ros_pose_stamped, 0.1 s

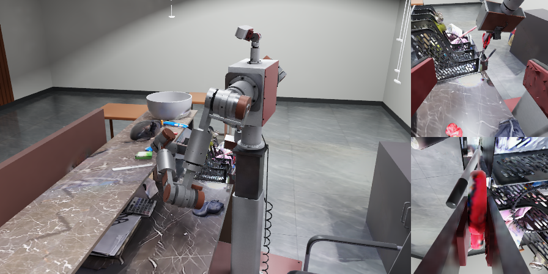R 172 -298 177, 22 -47 -85, 97 15 18, 9. L 286 66 340, -20 -92 -35, -98 21 1, 70. Camera -429 1654 1043, 36 -87 -34, -93 -38 0
right_pose: {position: {x: 0.1719, y: -0.2975, z: 0.1772}, orientation: {x: 0.645, y: 0.715, z: -0.102, w: 0.250}}
right_gripper: {position: 0.0095}
left_pose: {position: {x: 0.2856, y: 0.0659, z: 0.3398}, orientation: {x: 0.520, y: -0.635, z: 0.356, w: 0.447}}
left_gripper: {position: 0.0696}

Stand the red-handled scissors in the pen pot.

right_pose: {position: {x: 0.1692, y: -0.2977, z: 0.1640}, orientation: {x: 0.647, y: 0.711, z: -0.089, w: 0.260}}
right_gripper: {position: 0.0032}
left_pose: {position: {x: 0.2840, y: 0.0649, z: 0.3423}, orientation: {x: 0.518, y: -0.636, z: 0.356, w: 0.448}}
left_gripper: {position: 0.0701}
